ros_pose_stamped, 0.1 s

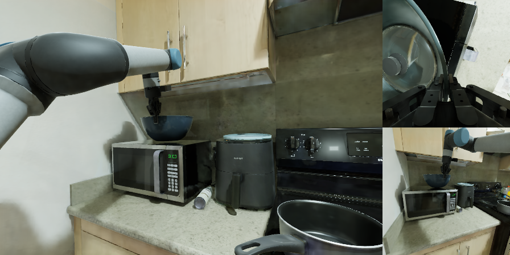R 768 205 351, 24 4 -97, -95 -18 -24, 6. Camera 5 -292 308, 92 38 0, 38 -92 -3
pose: {position: {x: 0.7682, y: 0.2053, z: 0.3509}, orientation: {x: -0.763, y: 0.635, z: -0.080, w: 0.091}}
gripper: {position: 0.0060}

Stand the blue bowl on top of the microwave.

pose: {position: {x: 0.7678, y: 0.2044, z: 0.3383}, orientation: {x: -0.762, y: 0.636, z: -0.080, w: 0.091}}
gripper: {position: 0.0001}
